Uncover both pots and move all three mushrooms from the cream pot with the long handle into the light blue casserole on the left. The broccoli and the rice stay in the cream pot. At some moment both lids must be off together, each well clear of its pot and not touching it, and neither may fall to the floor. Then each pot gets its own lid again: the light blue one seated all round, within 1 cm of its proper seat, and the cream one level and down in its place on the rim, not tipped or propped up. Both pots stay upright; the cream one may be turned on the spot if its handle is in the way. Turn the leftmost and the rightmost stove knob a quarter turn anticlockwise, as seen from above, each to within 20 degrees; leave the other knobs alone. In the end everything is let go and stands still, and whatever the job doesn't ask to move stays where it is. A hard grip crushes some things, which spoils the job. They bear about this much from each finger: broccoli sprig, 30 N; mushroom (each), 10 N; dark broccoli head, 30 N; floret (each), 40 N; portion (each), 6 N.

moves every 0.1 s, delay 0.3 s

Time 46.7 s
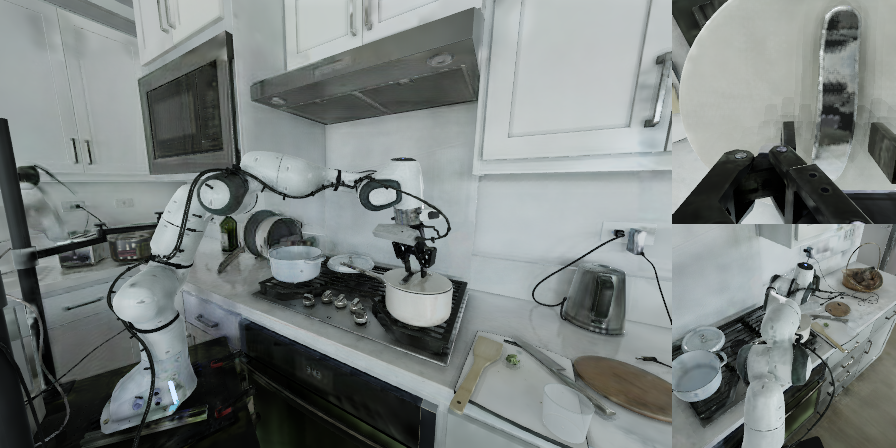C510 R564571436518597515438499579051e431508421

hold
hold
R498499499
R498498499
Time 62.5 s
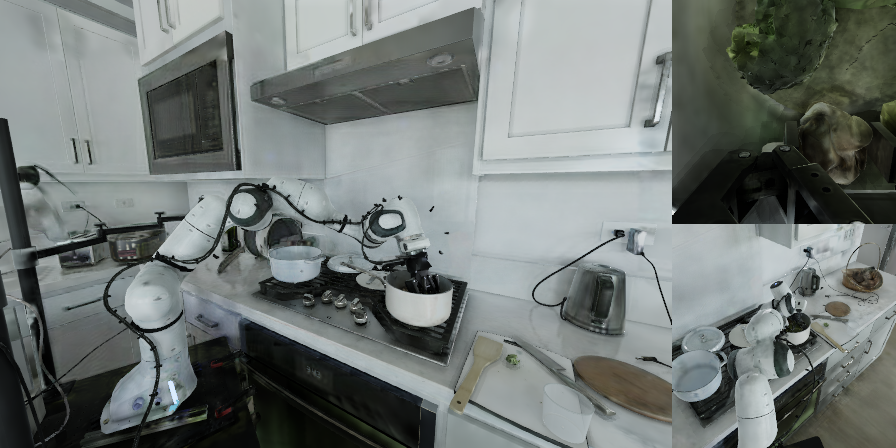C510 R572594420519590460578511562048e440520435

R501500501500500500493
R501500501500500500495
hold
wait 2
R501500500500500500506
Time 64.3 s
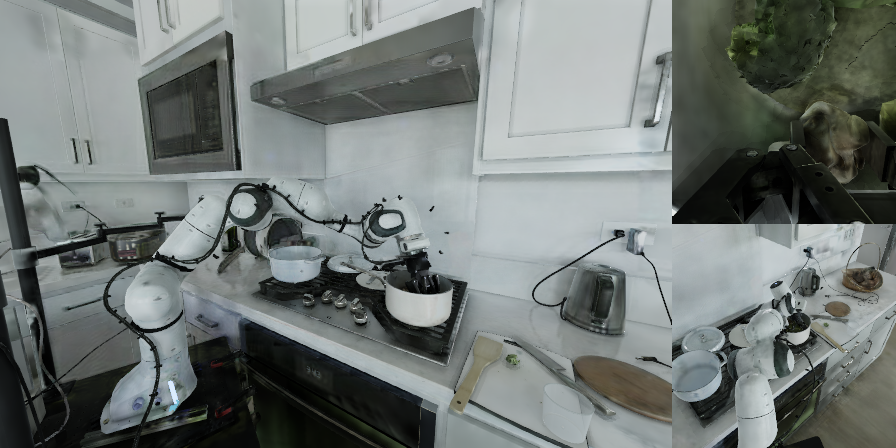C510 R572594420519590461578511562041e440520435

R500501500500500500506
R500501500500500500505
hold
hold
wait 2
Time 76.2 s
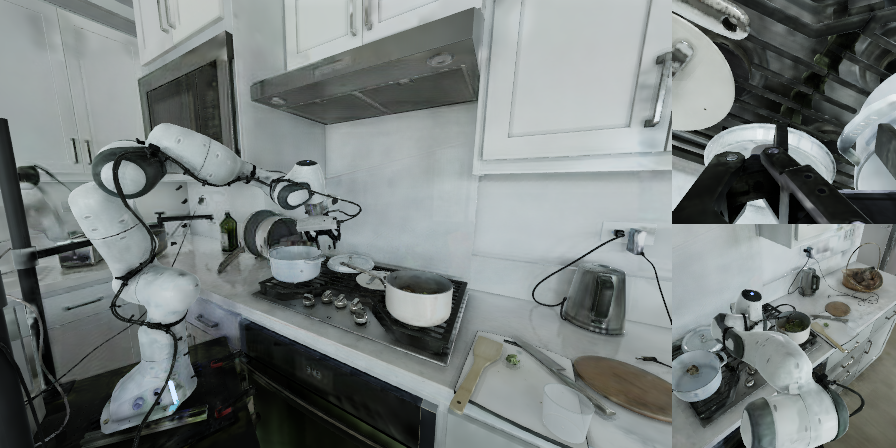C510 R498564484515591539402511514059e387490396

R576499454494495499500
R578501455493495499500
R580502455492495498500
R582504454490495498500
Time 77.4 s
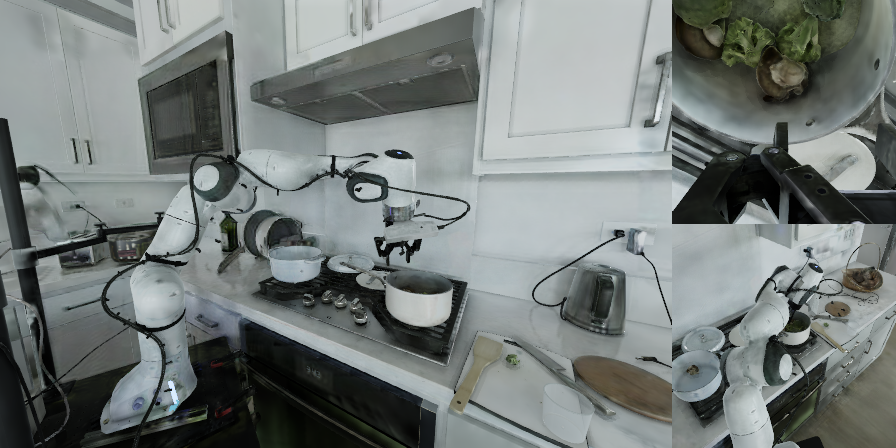C510 R555567443509593536402513489059e428508432

R510504503499496500500
R506500501
R505501500
R504504499
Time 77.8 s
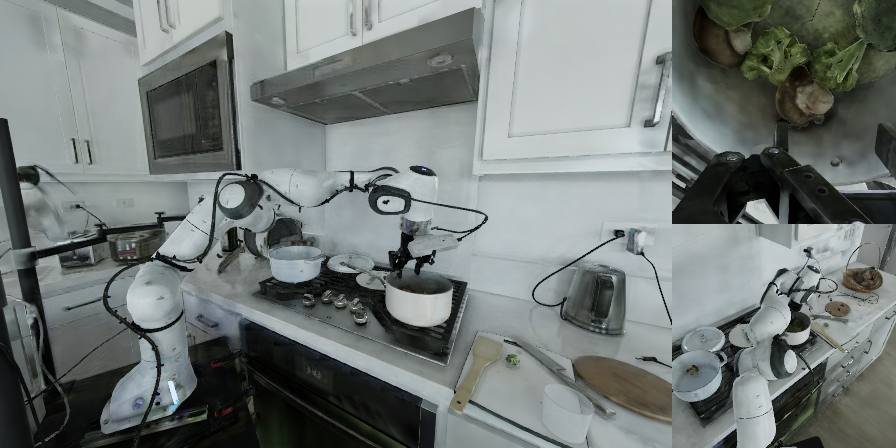C510 R561575445503594533404512475059e440519431

R504507500
R502506500
R501504501
hold
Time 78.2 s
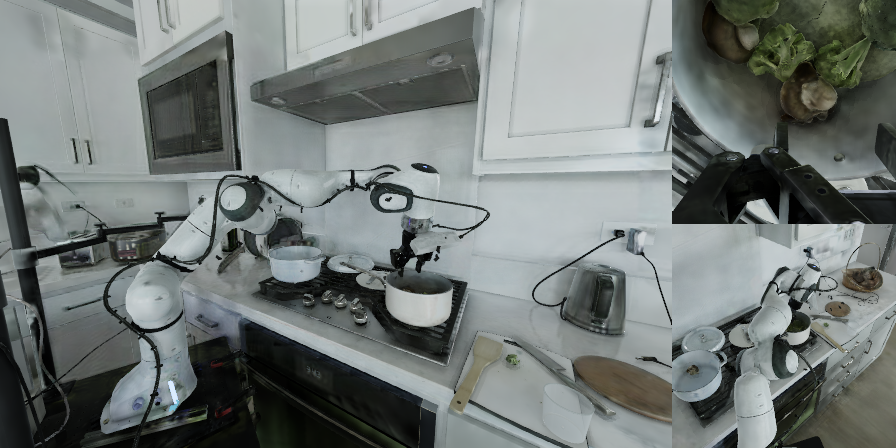C510 R562574444503594534404512474059e441520431

R499498502
R499497501
R499498500
hold
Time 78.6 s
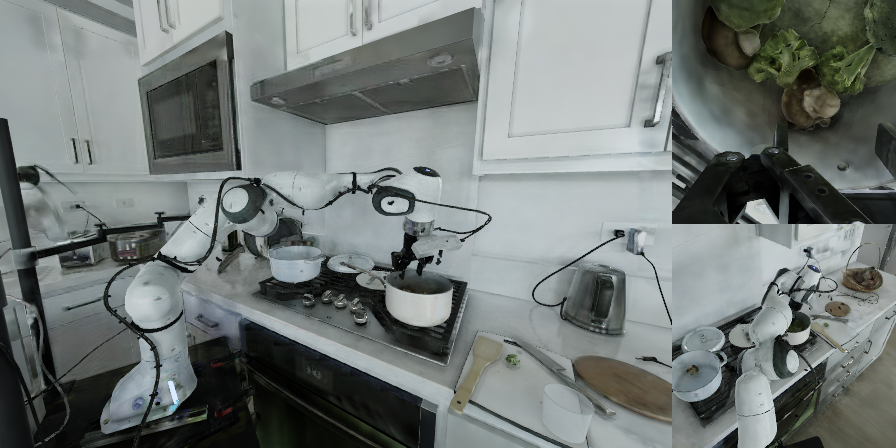C510 R562576444502594534404512474059e442521430

hold
hold
hold
hold
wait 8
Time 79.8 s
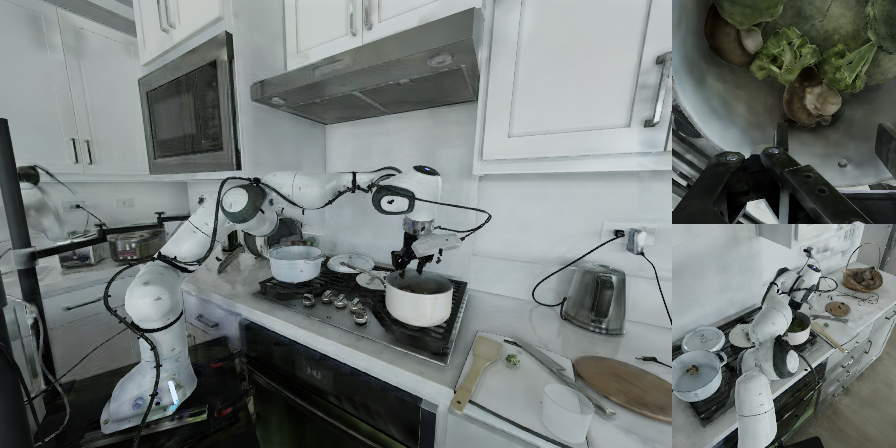C510 R562575445503594534404512473059e442521430

hold
hold
hold
R500511505
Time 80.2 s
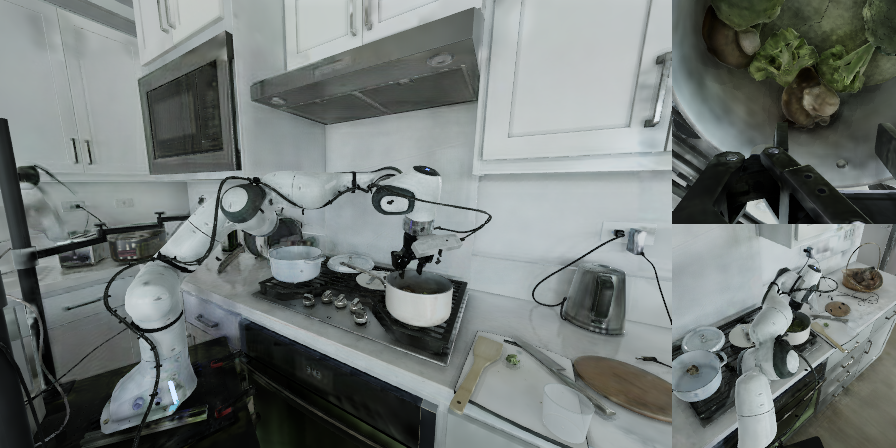C510 R562576444503594534404512474059e441521431

R501523509
R502533512
R503539513
R504536511
R505532508
R505525504
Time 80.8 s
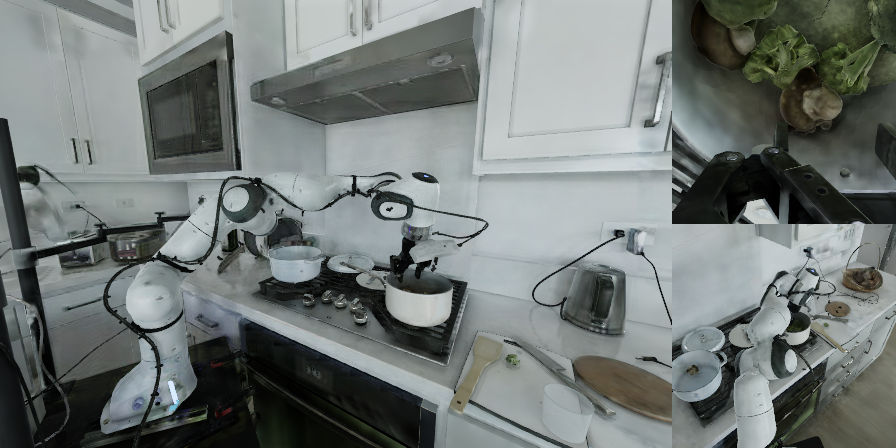C510 R561582448502594535404511475059e441521432

R506520502
R506518502
R507517502
R507518502
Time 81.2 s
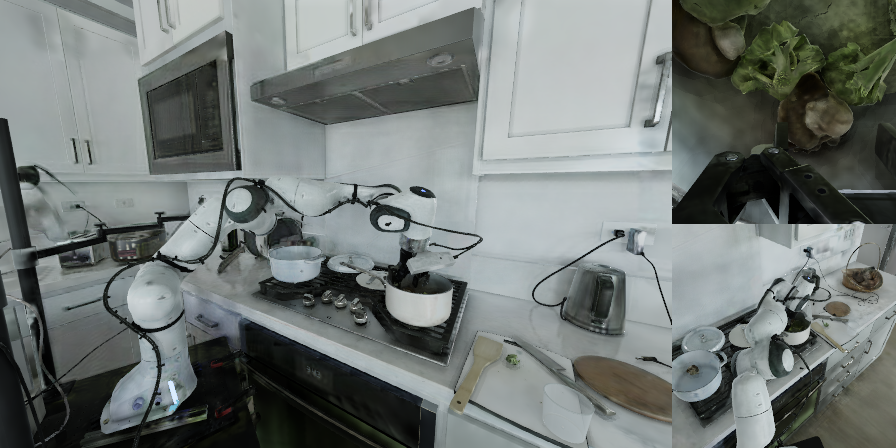C510 R561590451501594535404511476059e440522435

R508519502
R507519503
R507520504
R506516503
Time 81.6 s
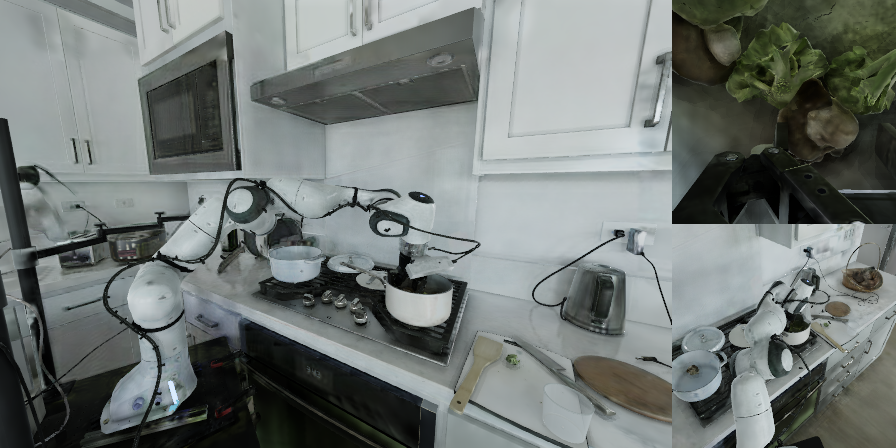C510 R561593452502594535404511476059e440522435

R506512502
R505508501
R505507500
R505506500
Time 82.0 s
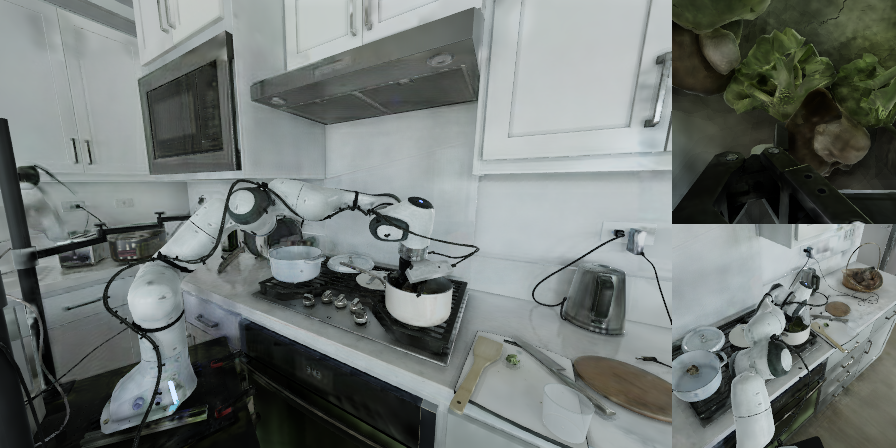C510 R561597453502594534404511476059e441523436

R505506500
R505506500
R505504499
R505502499
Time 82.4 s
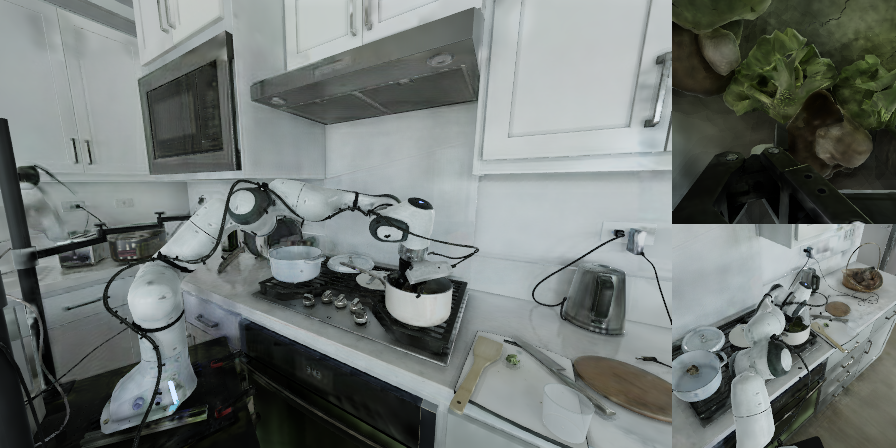C510 R561597453502594534404511475059e441523436

R504499499
R503498499
R502497499
R502498499
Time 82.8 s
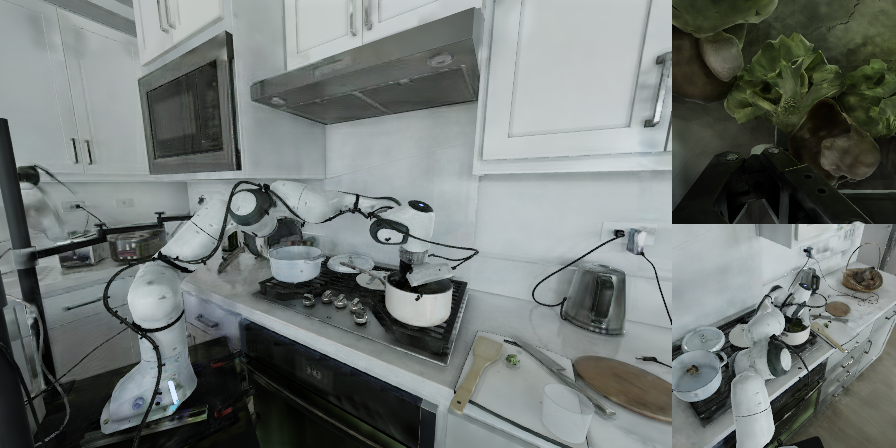C510 R562599453502594534404512474059e441524437

R502498499
hold
hold
hold
R499501501
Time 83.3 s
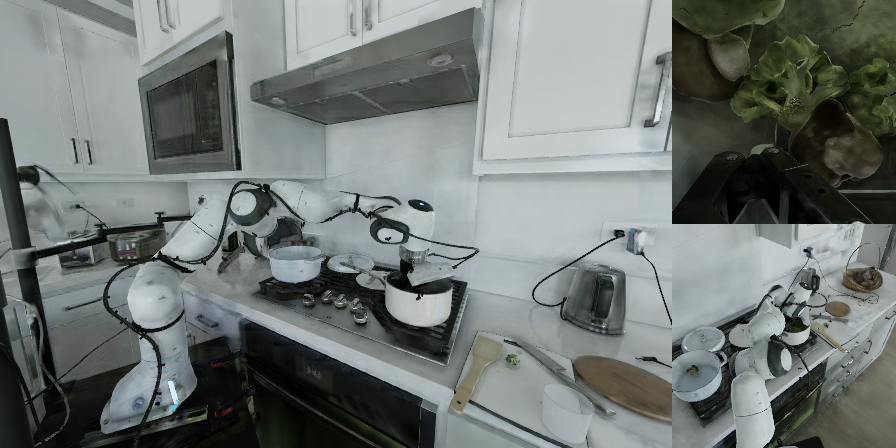C510 R563598453503594534404513474059e441524436

R498501501
hold
hold
hold
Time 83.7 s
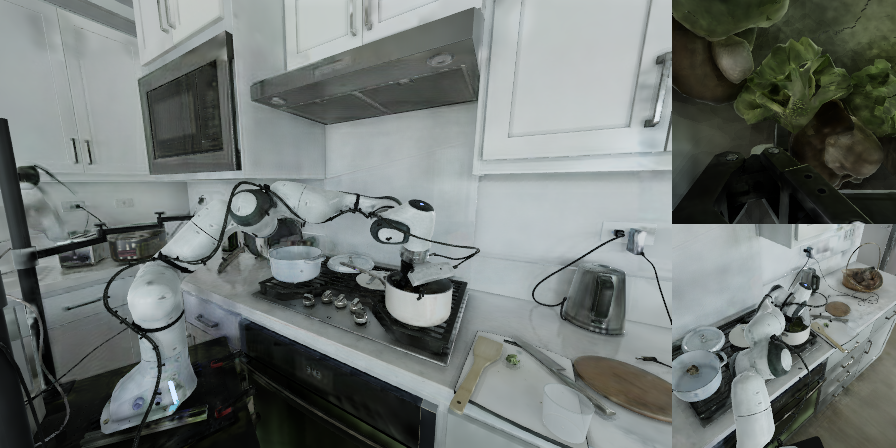C510 R563598453503594534404513474059e442524436

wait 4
R499499500500501501494
R500499500500501501494
hold
hold
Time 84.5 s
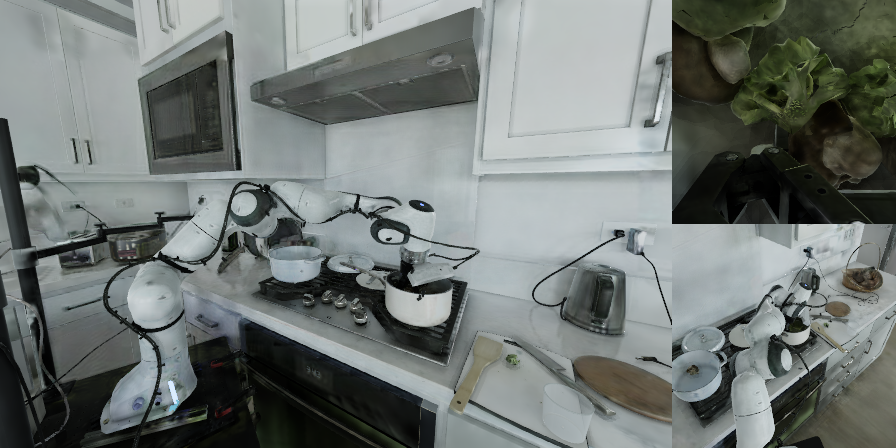C510 R563599453503594534404512474058e442524436

hold
hold
R500501500500500500506
R500501500500500500506
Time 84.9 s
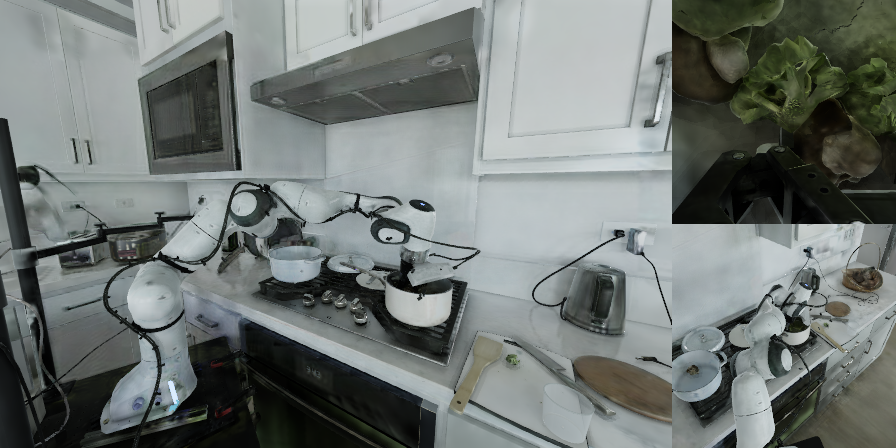C510 R563598453502594534404512474053e442524436

R500501499500500500505
hold
hold
hold
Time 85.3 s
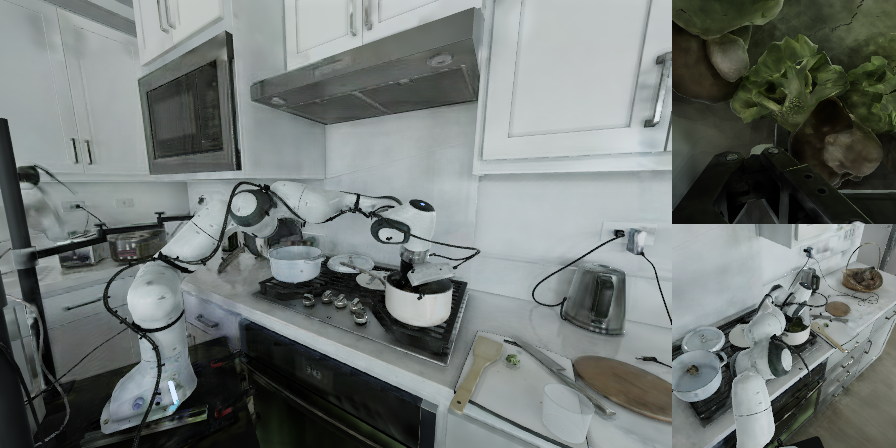C510 R563598453502594534404512475059e442524436

hold
R500500501500500500493
R500500501500500500493
R500500500500500500495
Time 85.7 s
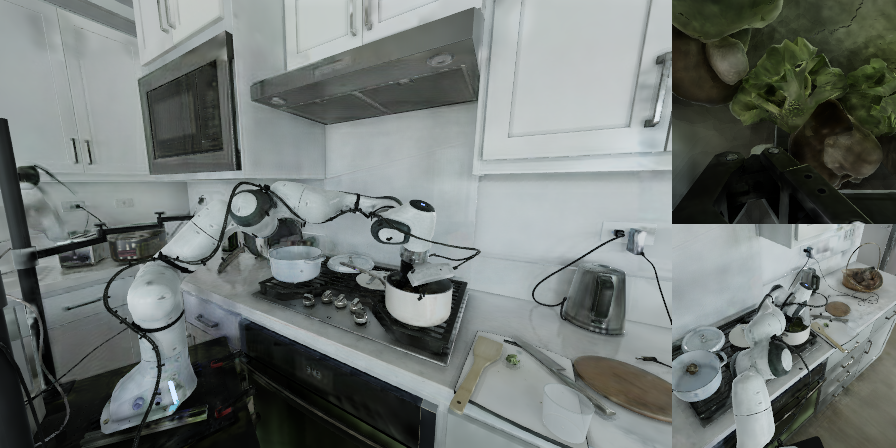C510 R563599453502594534404511475059e442524436

hold
hold
hold
R500500500500500500506
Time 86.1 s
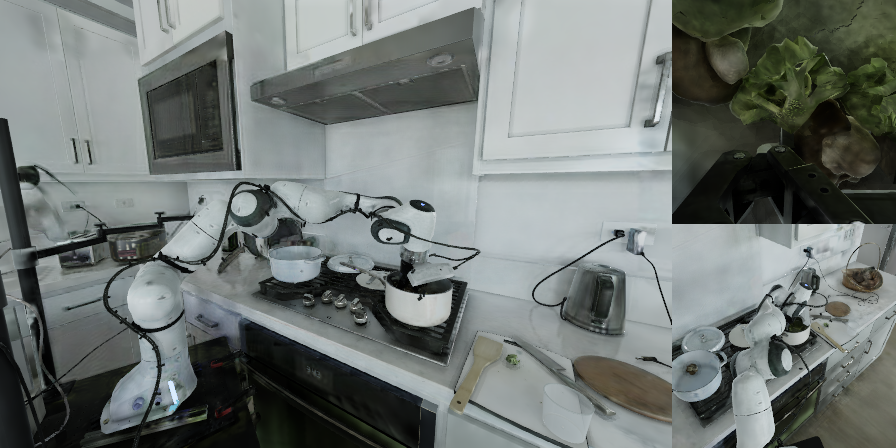C510 R563599453502594534404511475053e442524436

R500500500500500500506
R500500500500500500505
hold
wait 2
R500500500500500500493
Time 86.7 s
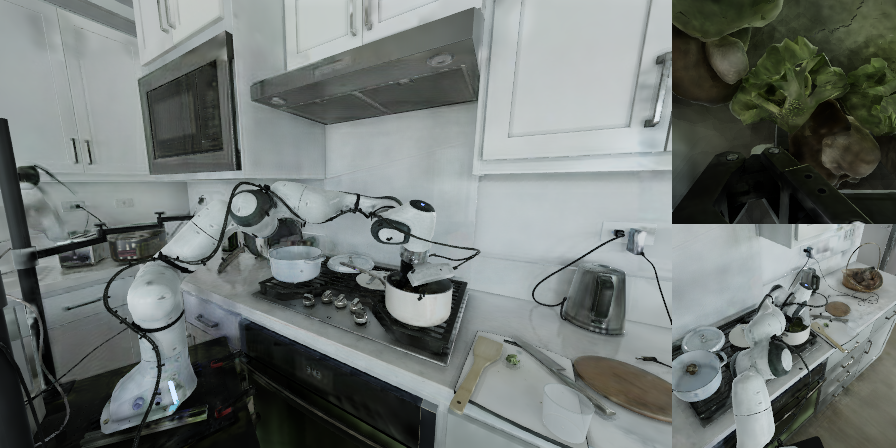C510 R563599453502594534404511475059e442524436

R500500500500500500493
R500500500500500500495
hold
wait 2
R500496498
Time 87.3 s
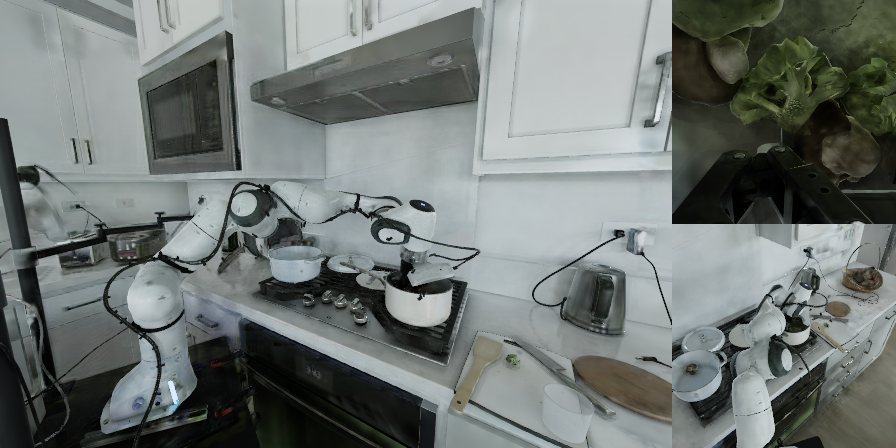C510 R563598453502594534404512475052e442524436

R500491497
R500484494
R499478492
R498472490
R497467488
R496473490
R495481493
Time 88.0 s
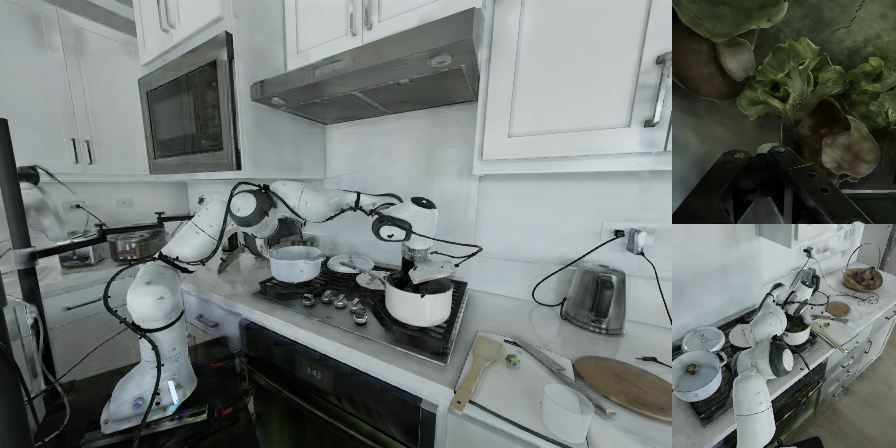C510 R564595451502594535404512475052e442524434

R495490496
R495495498
R495496498
R495496498
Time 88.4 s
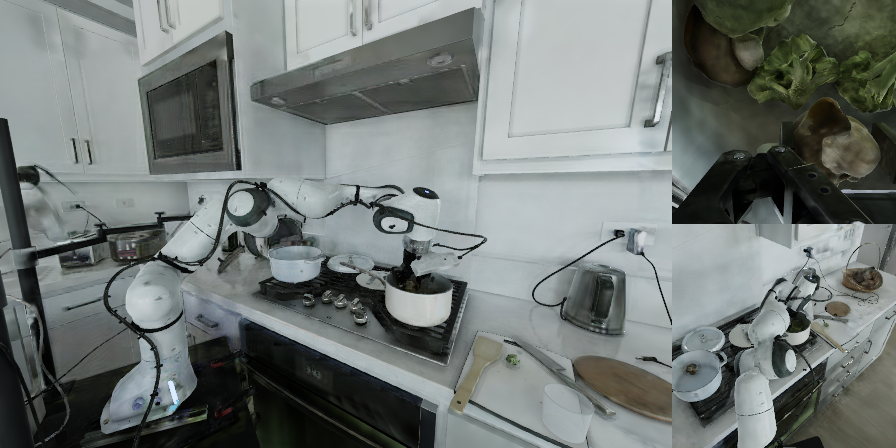C510 R564589449503593536404512475052e442523433

R495496499
R496496500
R497497501
R497499501
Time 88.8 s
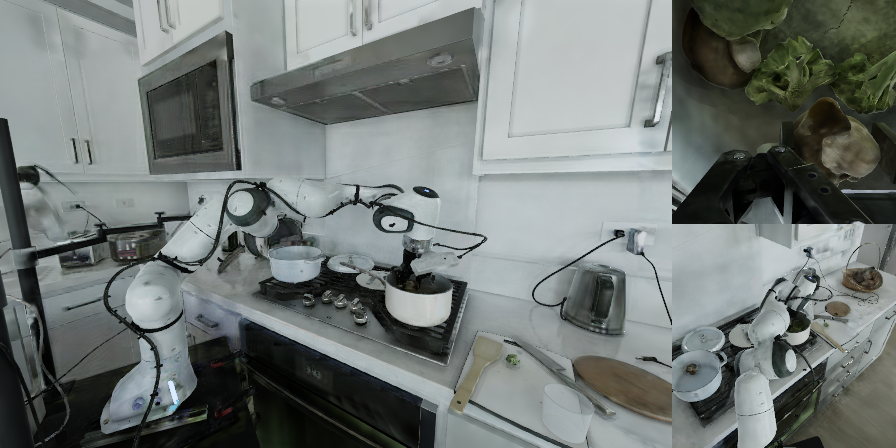C510 R563589449502594534404512475052e442523433

R498501501
R498502501
R498502500
hold
